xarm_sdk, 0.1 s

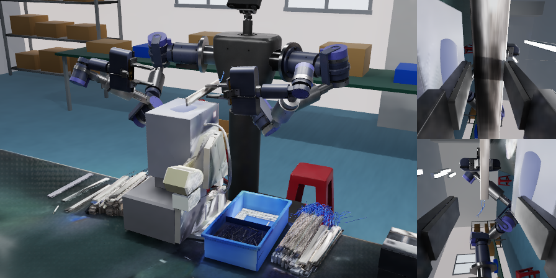R 540 -131 540, -1 100 -9, 0 -9 -100, 50. L 575 139 524, 8 -99 -9, 2 -9 100, 27. Camera 1900 838 899, -83 -44 -34, -47 88 0
right.set_servo_cartesian([540.4, -131.2, 540.5, -94.9, -0.1, 0.4])
right.set_gripper_position(475)
left.set_servo_cartesian([574.7, 139.1, 524.2, 95.3, 0.8, 4.7])
left.set_gripper_position(260)

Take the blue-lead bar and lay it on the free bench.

right.set_servo_cartesian([534.1, -89.1, 544.2, -90.9, -0.1, 0.5])
right.set_gripper_position(476)
left.set_servo_cartesian([540.2, 81.6, 536.3, 92.6, 0.2, 2.7])
left.set_gripper_position(99)
